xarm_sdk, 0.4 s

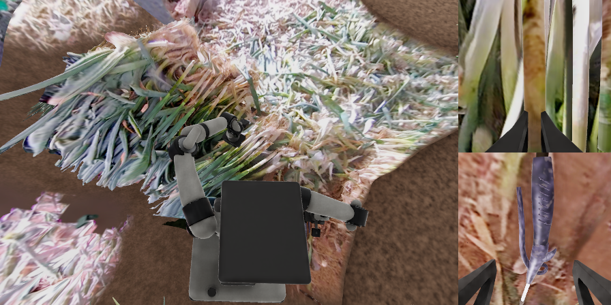R 133 -420 108, -1 0 -100, 7 100 -1, 67. L 428 22 448, 6 -17 -98, -56 -82 11, 10. Camera -199 39 1558, 46 1 -89, 3 -100 0
right.set_servo_cartesian([133.2, -420.5, 108.3, -179.7, -0.7, 176.1])
right.set_gripper_position(631)
left.set_servo_cartesian([427.6, 21.7, 448.4, 173.8, -8.6, -33.4])
left.set_gripper_position(94)

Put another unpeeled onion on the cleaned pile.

right.set_servo_cartesian([133.4, -420.6, 108.3, -179.7, -0.8, 176.1])
right.set_gripper_position(641)
left.set_servo_cartesian([416.5, 8.2, 440.5, 172.7, -7.8, -34.2])
left.set_gripper_position(58)
